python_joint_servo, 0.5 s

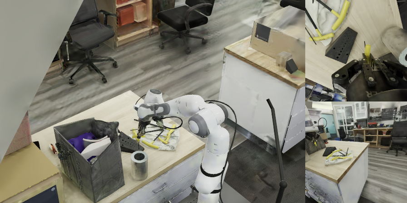R joints 17 -2 -18 -129 17 136 -68, 560 31 178, 17 22 -96, -81 59 -1, 13. Camera -909 1232 1827, 60 -54 -59, -66 -75 1
arm.servo_j([0.304, -0.033, -0.318, -2.243, 0.300, 2.367, -1.182])
arm.gripper.move(0.013)

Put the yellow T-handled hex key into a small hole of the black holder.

arm.servo_j([0.291, 0.047, -0.327, -2.197, 0.356, 2.384, -1.248])
arm.gripper.move(0.000)
